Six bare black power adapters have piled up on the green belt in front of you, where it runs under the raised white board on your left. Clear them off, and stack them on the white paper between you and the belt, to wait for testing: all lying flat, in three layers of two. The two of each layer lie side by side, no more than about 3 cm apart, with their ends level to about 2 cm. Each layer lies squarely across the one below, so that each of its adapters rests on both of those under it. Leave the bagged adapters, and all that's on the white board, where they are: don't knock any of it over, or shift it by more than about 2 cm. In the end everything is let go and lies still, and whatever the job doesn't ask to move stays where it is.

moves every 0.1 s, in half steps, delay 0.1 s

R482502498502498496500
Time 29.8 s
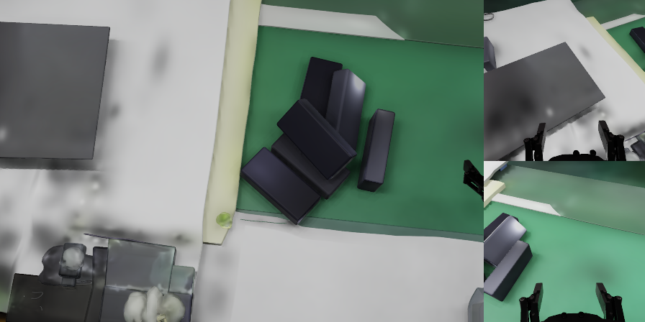C572 R594713319484556581598499519070e583705193 L403684312540558571588498452071e390683195

R466502497501496492500
R427506493502492484500
R403508493506490473500
R371512490507482463500
R356516489506480455500
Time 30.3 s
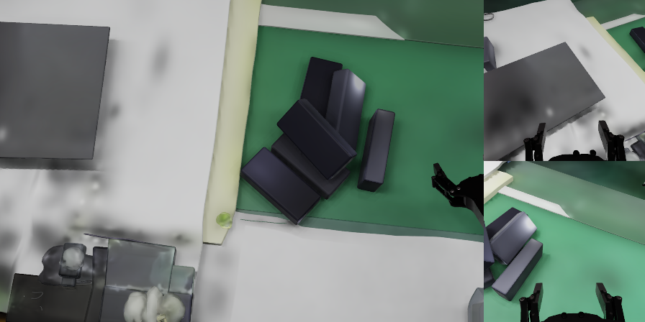C572 R580713319491555583595481523070e580706190 L403684312540558571588498452071e390683195

R346516490505476451500
R347516492503476449500
R349516500503476449500
R348516506503476451500
R365522515504480457500e465514574
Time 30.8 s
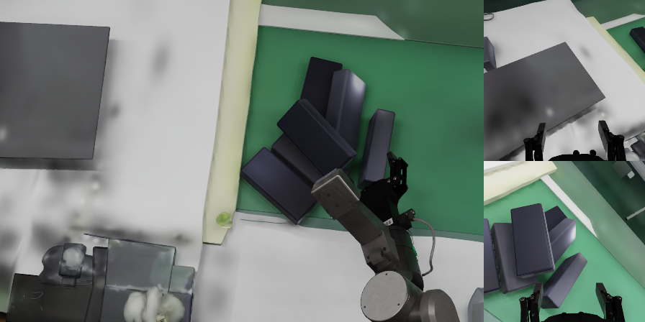C572 R542719317503554584568437538070e579707196 L403684312540558571588498452071e390683195

R378522524503482464500e442514568
R416526528500490478500
R451520533501494488500
R484510522501498494500
R495502509e488502499
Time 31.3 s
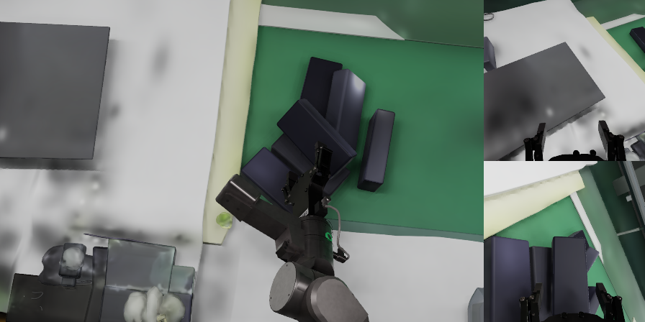C572 R524724323506552585552425542070e571709208 L403684312540558571588498452071e390683195

Re491502493
R500504498
R500504498
hold
hold
hold
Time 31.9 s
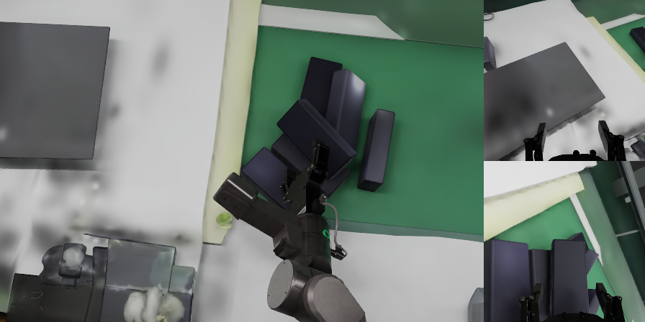C572 R524724324506552585551425542070e570709208 L403684312540558571588498452071e390683195

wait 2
R503506514498500500500
R506512526496500500500
R510514537496500502500
R510516543496500502500e471502513
R517518533e472504501
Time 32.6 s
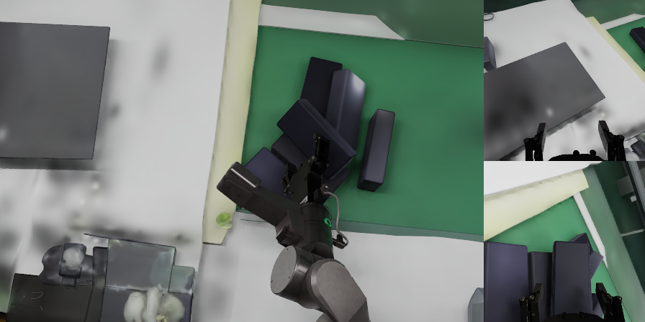C572 R525727330505554584551427544070e568709210 L403684312540558571588498452071e390683195

R518522518
R515514511
R513498509
R511500511
R513508513
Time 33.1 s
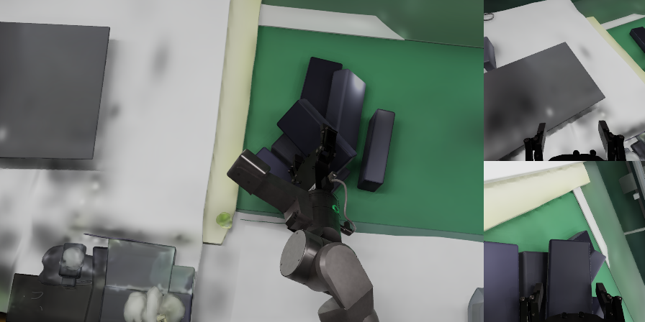C572 R528730333505555583552427545070e566709211 L403684312540558571588498452071e390683195

R513516511493500509500
R511514507486500517500
R509504507487502515460
R505500506491502513460
R498502502495500509460
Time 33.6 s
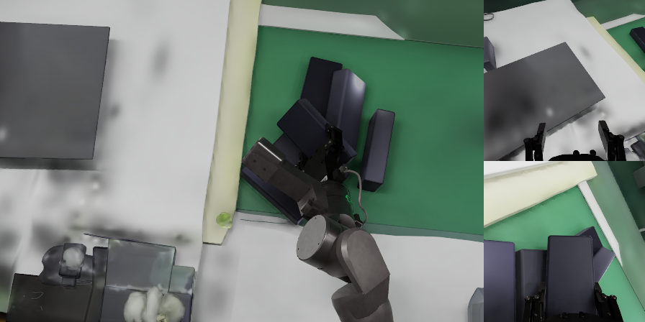C572 R530733335499563578560438551059e566709212 L403684312540558571588498452071e390683195

R502500502498500502460
R502484502500500500460
R502468502
R502440504
R499416508
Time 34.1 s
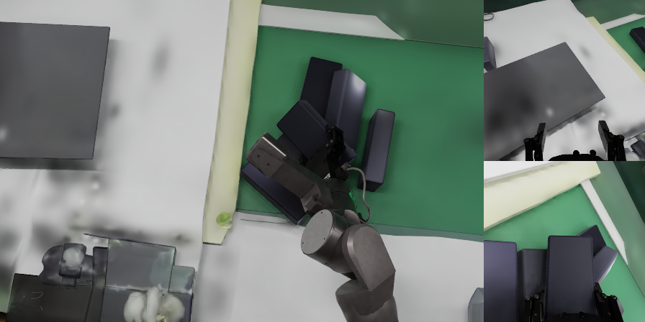C572 R530730333498565576561440553059e567708214 L403684312540558571588498452071e390683195

R499436510
R499466510e493500507
R500490504e490502499
R498492502
R498494502
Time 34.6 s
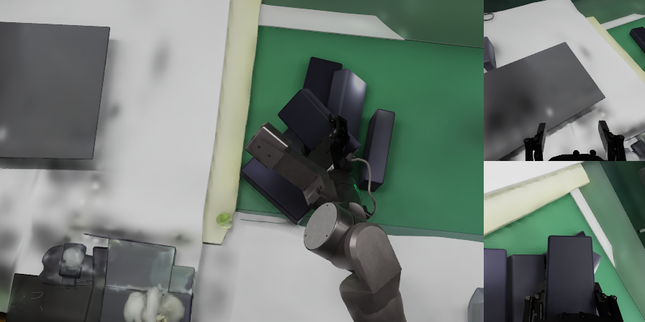C572 R530723334498564577560439552059e568708217 L403684312540558571588498452071e390683195

R500492502
R500492502
R500494502
hold
hold
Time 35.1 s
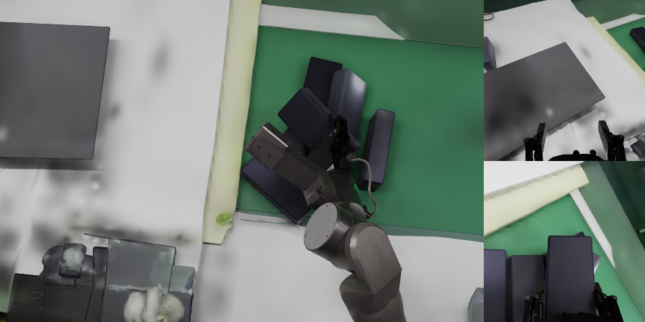C572 R530723335498563577560439551059e569708217 L403684312540558571588498452071e390683195

R496500480496496500490
R492502459490492501490
R487510425480484504490
R483514401474478504490e537498466
R481516385469470507490e545496464
R478520377463466514490
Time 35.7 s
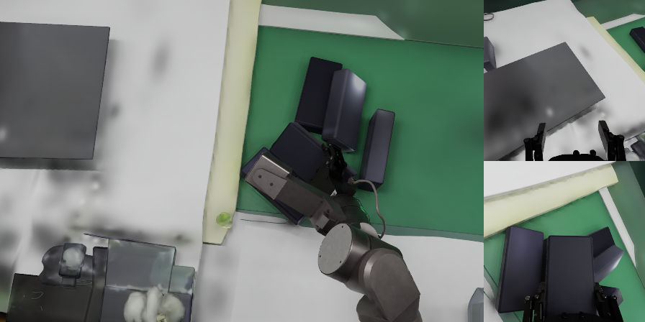C572 R525725314482577562552454572059e578706213 L403684312540558571588498452071e390683195

R487520381465464513490
R487522385467462515490
R485528383468462519490e567474462
R485532381468464521490e566470456
R493544386474466519490
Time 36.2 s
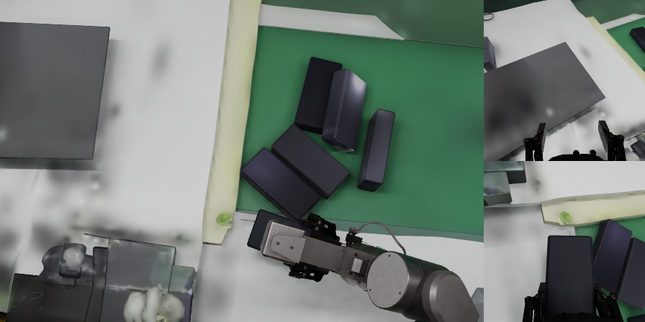C572 R519730284452584525526486596059e591702204 L403684312540558571588498452071e390683195

R490550388478470520490
R492560418481482514490e534476453
R497564450487490509490e536476479
R506552475492494503490
R503538486
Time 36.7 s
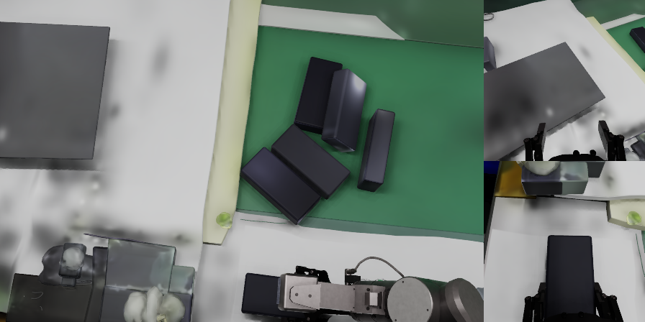C572 R517742267440580507510499600059e599697195 L403684312540558571588498452071e390683195

R499520494498500500514e521486508
R497512492498500500511e527482513
R504508496498498498509
R504506496
R504506496
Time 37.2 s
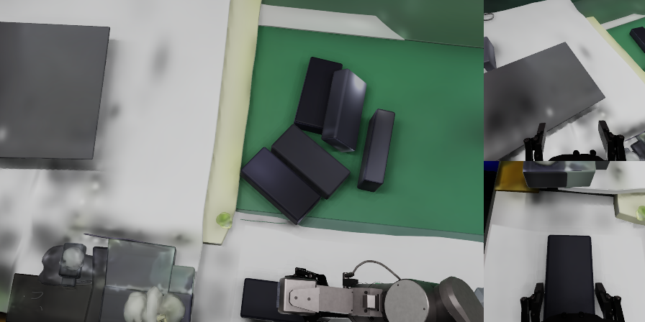C572 R517744267440579507509499600068e602695196 L403684312540558571588498452071e390683195

R501506494
R501506494
R502504496
R502504496
hold
hold
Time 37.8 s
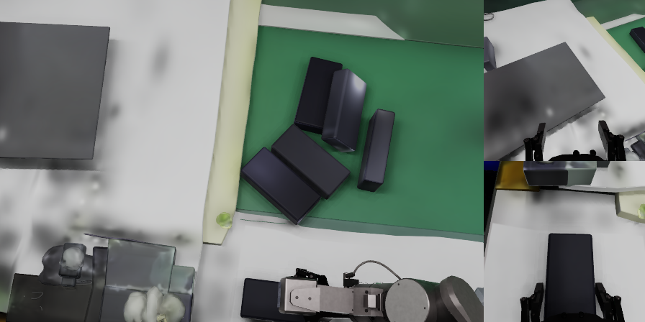C572 R517744267440580506509500600068e603695196 L403684312540558571588498452071e390683195

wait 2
R500492500
R500482500
R498468502
R499460506e528480523
R506444518510494499500e540468536
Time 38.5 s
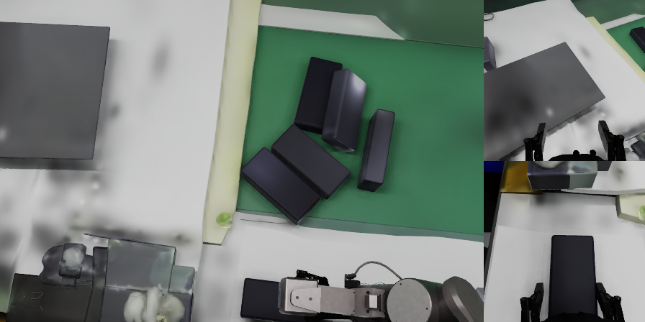C572 R517741266439579505510501600068e604694197 L403684312540558571588498452071e390683195

R515432527516488497500
R527422556524482496500
R540418583532476495500
R552428608537472492500e539446573
R557440615539470490500e539440573
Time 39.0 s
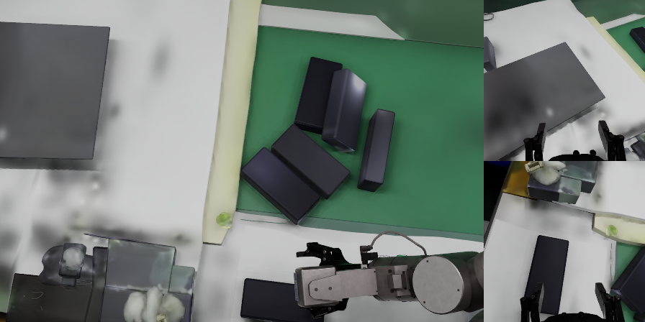C572 R522724277440579509493484598068e611687208 L403684312540558571588498452071e390683195

R566454620543470486500
R559458619543468488500
R557468617541468488500
R555472615541466488500e505460558
R553480616539466486500e504456560
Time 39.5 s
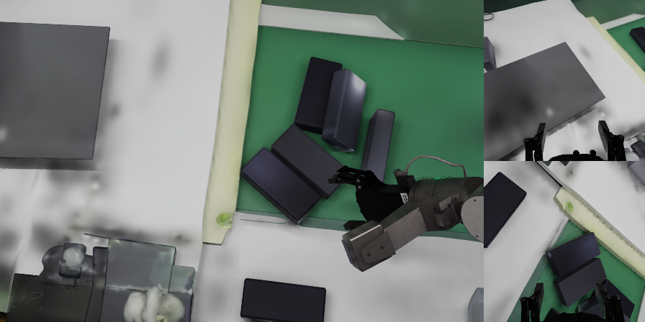C572 R537715305443580520461452579068e614678224 L403684312540558571588498452071e390683195

R559484619541468482500
R554490622541468482500
R550496622537468484500
R545510620533470485500e461482572
R541520621533472485500e453482573
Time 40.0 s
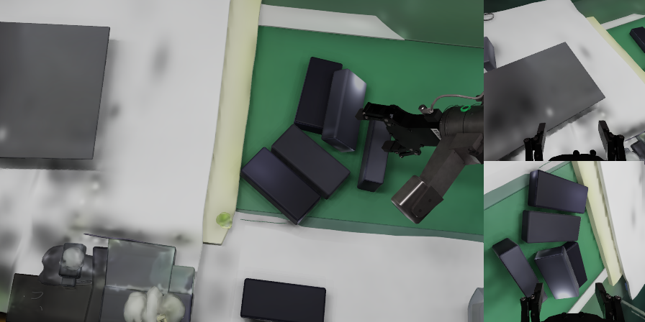C572 R551714335447579531433439542068e610672239 L403684312540558571588498452071e390683195

R529538600527478487500
R514550581521482490500
R499550550514488495500
R491538529508492497500
R493520513e495482515
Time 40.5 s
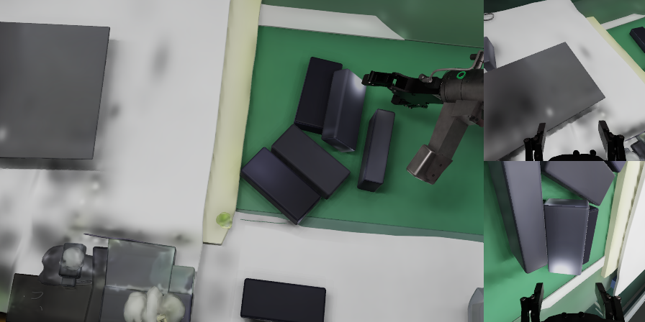C572 R557726355449577538422440516068e599671252 L403684312540558571588498452071e390683195

R494502505e505482508
R504494504
R502496502
R500496502
R498496502
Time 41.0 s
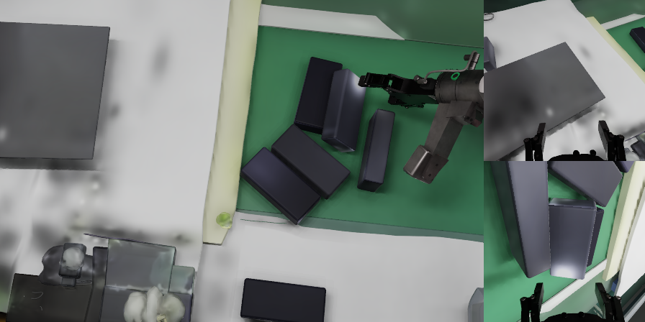C572 R556728356449577538421441515068e598669253 L403684312540558571588498452071e390683195

R498496502
R498496502
hold
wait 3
R493512509
R485524515498502498500
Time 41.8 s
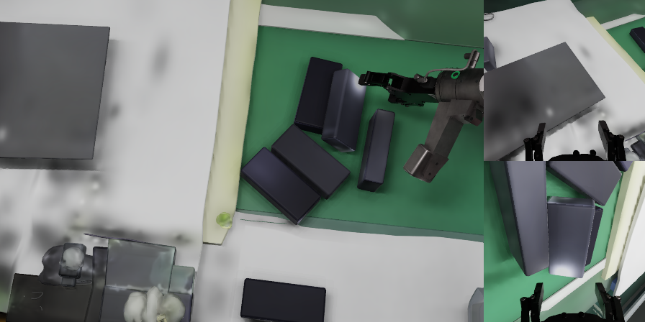C572 R556728356449577538421441514068e598669254 L403684312540558571588498452071e390683195

R478536522
R476538526496502498500
R477536516e468486527
R479526510e481490516
R500522502
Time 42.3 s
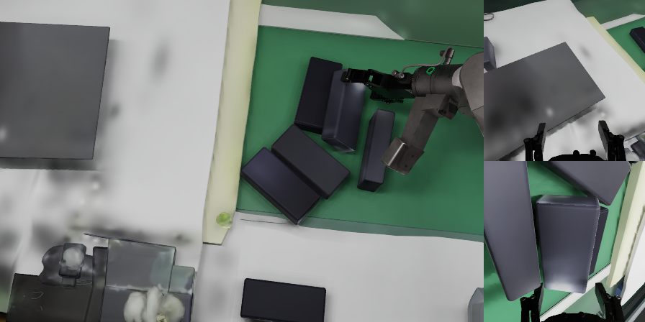C572 R550736361450578537421441517068e590668260 L403684312540558571588498452071e390683195

R510516499
R506516499
R494516503
R484518501
R484518501
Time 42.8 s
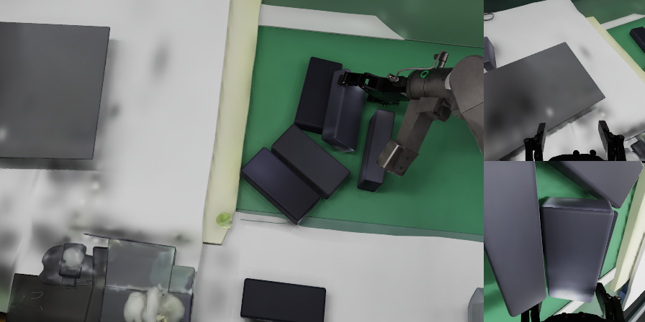C572 R548740362451578537420442517069e587667261 L403684312540558571588498452071e390683195

R488512501500500500460
R490506499500500500460
R492502499500500502460
R494502499500500502460e504494502
R496490498498500502460e512490499
